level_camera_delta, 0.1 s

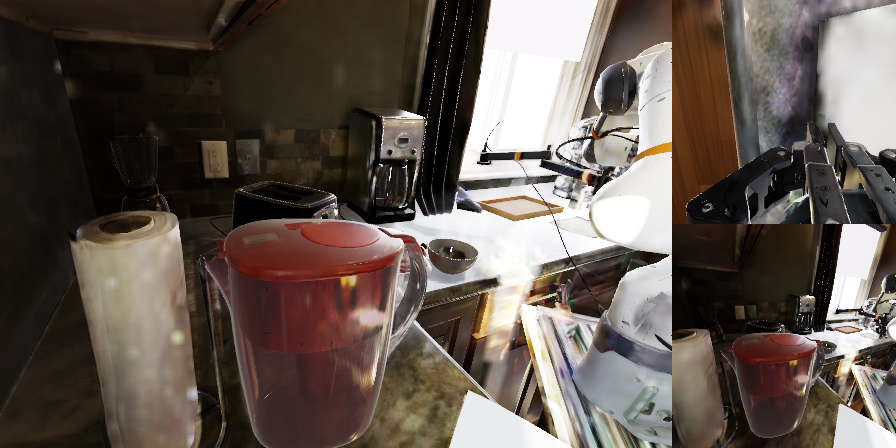R 937 380 1005, 0 100 2, -36 -1 93, 9. Camera 395, 2 37 93, 100 -4 0

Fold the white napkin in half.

R488442507498495501491
